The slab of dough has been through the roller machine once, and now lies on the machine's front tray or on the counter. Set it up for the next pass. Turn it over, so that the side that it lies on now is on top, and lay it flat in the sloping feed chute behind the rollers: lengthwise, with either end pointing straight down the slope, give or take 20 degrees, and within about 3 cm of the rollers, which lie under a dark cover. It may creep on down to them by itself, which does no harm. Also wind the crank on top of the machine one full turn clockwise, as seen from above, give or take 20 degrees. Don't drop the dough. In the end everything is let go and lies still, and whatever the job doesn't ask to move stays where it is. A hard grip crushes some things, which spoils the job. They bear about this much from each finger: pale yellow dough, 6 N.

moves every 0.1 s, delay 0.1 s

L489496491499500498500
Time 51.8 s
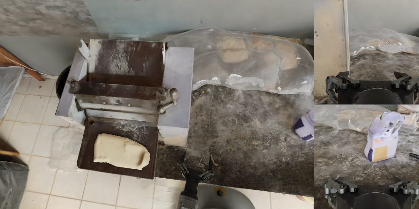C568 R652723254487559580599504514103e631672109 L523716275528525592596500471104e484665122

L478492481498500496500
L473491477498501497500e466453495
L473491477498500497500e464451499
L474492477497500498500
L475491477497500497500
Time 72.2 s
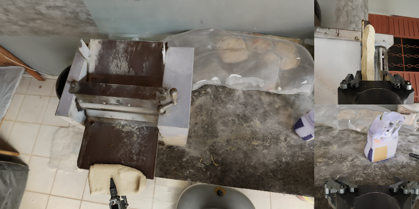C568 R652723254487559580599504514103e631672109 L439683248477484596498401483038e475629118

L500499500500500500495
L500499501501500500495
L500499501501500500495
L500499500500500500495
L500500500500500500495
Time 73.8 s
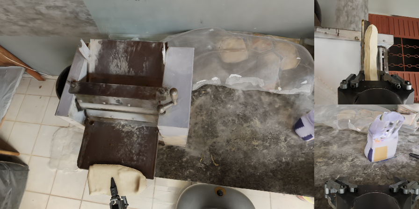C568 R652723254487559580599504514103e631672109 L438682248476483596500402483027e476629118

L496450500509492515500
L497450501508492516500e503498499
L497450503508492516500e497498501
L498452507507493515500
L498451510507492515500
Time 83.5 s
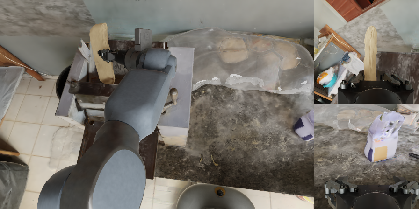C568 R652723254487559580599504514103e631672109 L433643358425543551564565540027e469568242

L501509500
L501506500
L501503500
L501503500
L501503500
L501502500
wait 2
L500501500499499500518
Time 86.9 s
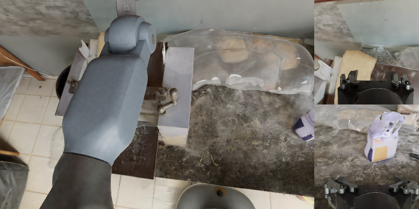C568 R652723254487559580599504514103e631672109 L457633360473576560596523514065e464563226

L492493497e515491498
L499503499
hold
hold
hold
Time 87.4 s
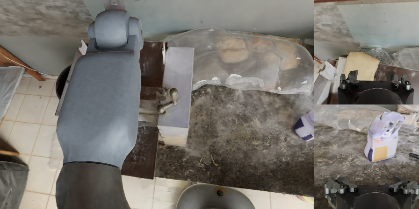C568 R652723254487559580599504514103e631672109 L455629358475576560597521514065e474556222

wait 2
L509491489499508499460
L517482478498515497460
L516475471498516498460e529482472
L515479470497517498475
L517480471497517497487
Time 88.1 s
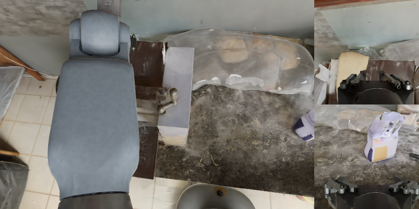C568 R652723254487559580599504514103e631672109 L462622350491579561598518492020e481551214

L518480472498517496495e498498476
L517481473499516497500
L517483473499516497500
L511490483499510497500e508497492
L512492483499510498500e515494496
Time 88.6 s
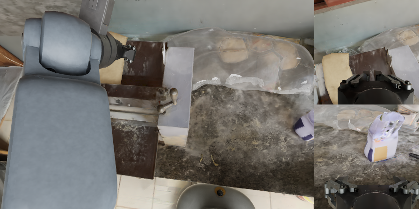C568 R652723254487559580599504514103e631672109 L471614335513581557592511462012e479550203

L516493476498514499500
L510494483499510498500
L512497483499510498500e505498496
L518499475498514498500e506498494
L512500481498510499500
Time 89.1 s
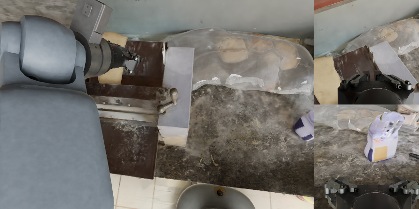C568 R652723254487559580599504514103e631672109 L479611325528582550582507443012e482549200

L513502481498510498500
L519503475498514497500
L516502480499510497500
L518508485499510498500
L523513484498512498500
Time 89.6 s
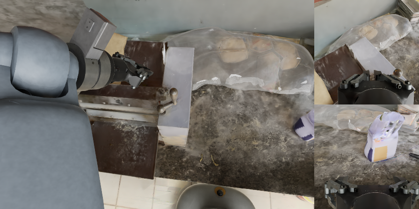C568 R652723254487559580599504514103e631672109 L486612314539582541569503428012e480549196

L518512488498509498500
L512513497499504499500e489505498
L511515503e489505500
L511515503
L507509502
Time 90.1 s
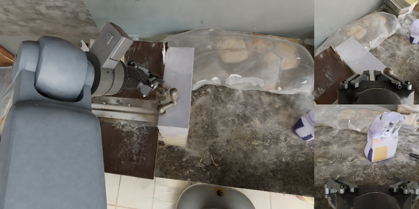C568 R652723254487559580599504514103e631672109 L493618311545582535561501421012e476551196

L505508502
L504508503
L505508503
L505507503
L504507502
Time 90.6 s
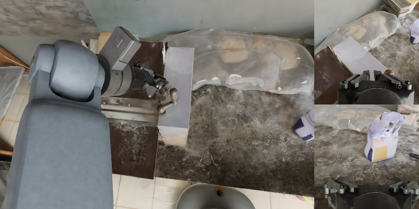C568 R652723254487559580599504514103e631672109 L495622312545582535561500421012e476551197

L504507502
L504507502
L503504502
L501502501
hold
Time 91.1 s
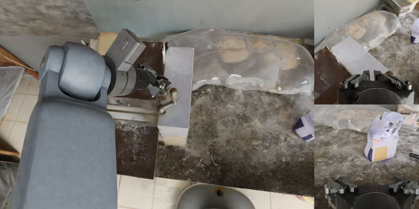C568 R652723254487559580599504514103e631672109 L497625313545582535561500421012e476551198

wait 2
L509500497
L517500494
L519500490
L515501488
L513502483
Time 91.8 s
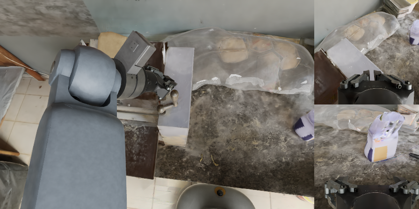C568 R652723254487559580599504514103e631672109 L502624311545582536562501421011e478550195

L511501480
L507501477
L504502475
L500503475
L497503476
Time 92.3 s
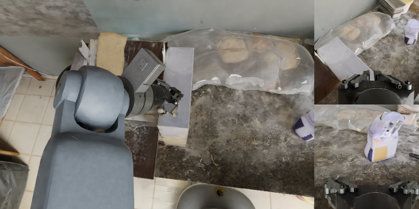C568 R652723254487559580599504514103e631672109 L505624301545582536561501421011e479551186

L493503477
L492503478
L490502481e494507482
L489502482e492508484
L488502485
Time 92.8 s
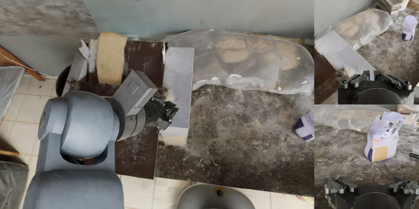C568 R652723254487559580599504514103e631672109 L501624292545582536561501421011e478553176

L484503489
L481502493
L478502496
L476501500
L474500503
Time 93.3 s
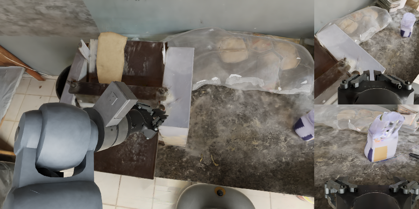C568 R652723254487559580599504514103e631672109 L493625288545582534561500420011e474556174

L474499507e483506507
L475499509e482507508
L480499511
L482499512
L484500514
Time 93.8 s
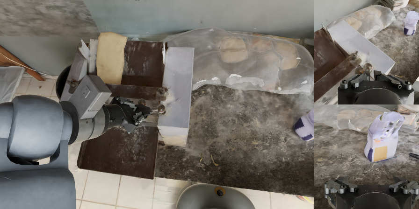C568 R652723254487559580599504514103e631672109 L483625292545582535561500421011e468558179

L485500516
L490499518
L492498520
L497498521e490503517
L501499520e490504516
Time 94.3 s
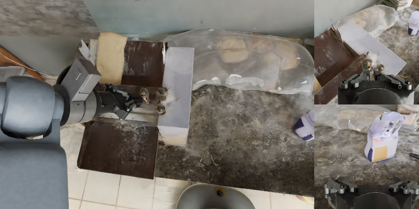C568 R652723254487559580599504514103e631672109 L478625301545582534561500421011e465558187

L506499519
L509499517
L512499516
L512499516
L516498514
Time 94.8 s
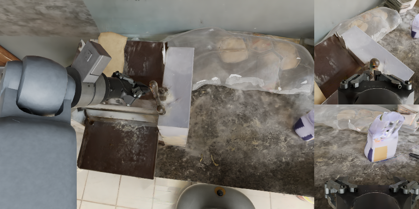C568 R652723254487559580599504514103e631672109 L482625309545582535561500421011e463558194

L519498512
L522499508
L521501504
L516501502
L513501500
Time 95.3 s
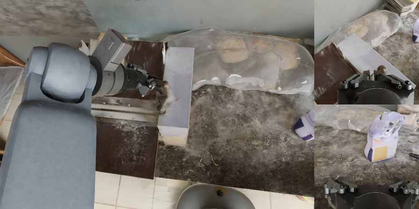C568 R652723254487559580599504514103e631672109 L491624314545582535561501421011e466556198

L511502498e512493500
L511502497e513493500
L506503497
L506502497
L508502497
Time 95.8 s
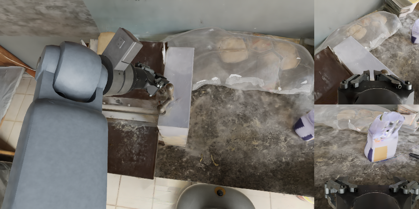C568 R652723254487559580599504514103e631672109 L496624314545582535561501421011e470554198

L508501498
L507501497e510495501
L506501497e511494500
L503502497
L502502498
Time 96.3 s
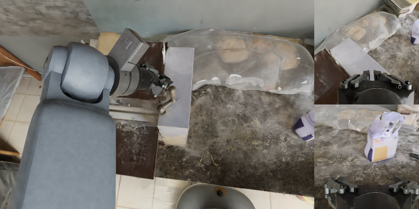C568 R652723254487559580599504514103e631672109 L498624313545582536561501421011e473552197

L501502498
L501502498
L501502498
L501502498
L501502499
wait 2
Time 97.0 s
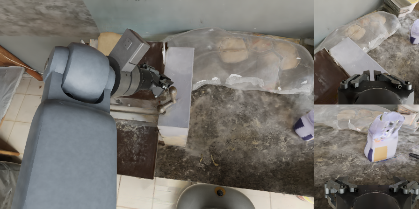C568 R652723254487559580599504514103e631672109 L499625313545582535561500421011e473552197

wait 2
L497498502
L493497505
L488487501
L485477495
L481468490
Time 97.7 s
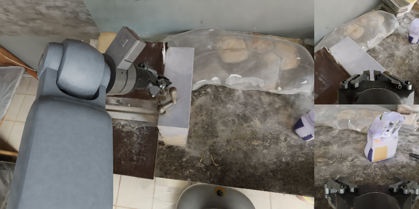C568 R652723254487559580599504514103e631672109 L497623312546583533561499420011e473552198

L479466487
L479471481
L482480478
L485486479
L489491482
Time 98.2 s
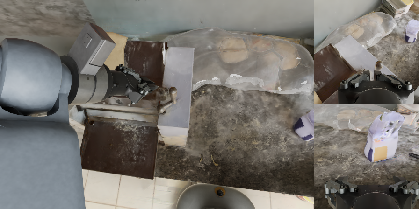C568 R652723254487559580599504514103e631672109 L488611303545582534561499421011e473553189

L492494485
L494496487
L494497490
L495497492
L495497493
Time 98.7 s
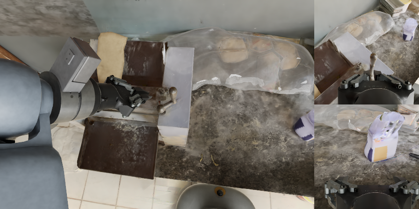C568 R652723254487559580599504514103e631672109 L485609296545582534561499421011e473554183

L496497494
L496497494
L496497494
L496498496
L497499499
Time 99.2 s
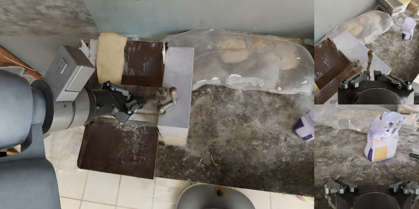C568 R652723254487559580599504514103e631672109 L484608292545582534561499421011e473554180

L498499500
L498498501
L498498501
L498498501
L498498501
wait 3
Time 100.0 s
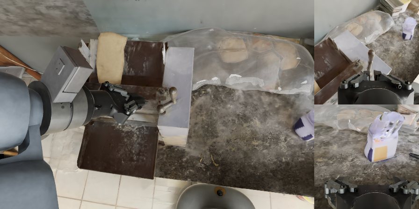C568 R652723254487559580599504514103e631672109 L483608292545582535561500421011e473554180

hold
L500500500500501500540
L500500500500501500540
L500501500500500500540
L501501500500500500521
L501501500500500500510
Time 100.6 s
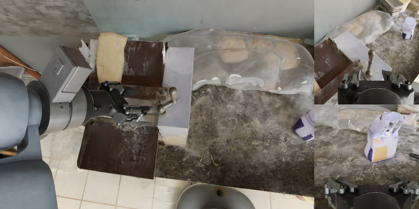C568 R652723254487559580599504514103e631672109 L483608292545582535561500421055e473554180

hold
hold
hold
hold
hold
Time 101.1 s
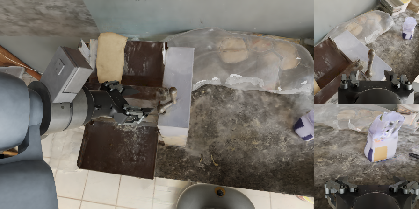C568 R652723254487559580599504514103e631672109 L483608292545582535561500421061e473554180

hold
hold
hold
hold
hold
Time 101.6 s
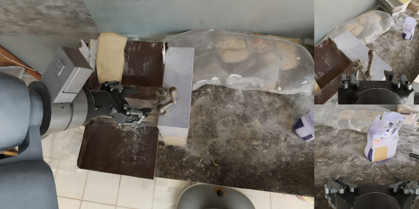C568 R652723254487559580599504514103e631672109 L483608292545582535561500421061e473554180

hold
hold
hold
hold
hold
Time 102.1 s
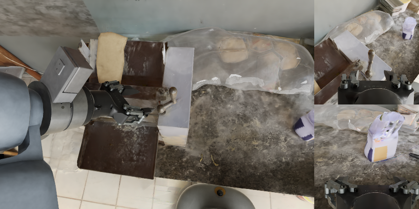C568 R652723254487559580599504514103e631672109 L483608292545582535561500421061e473554180

done
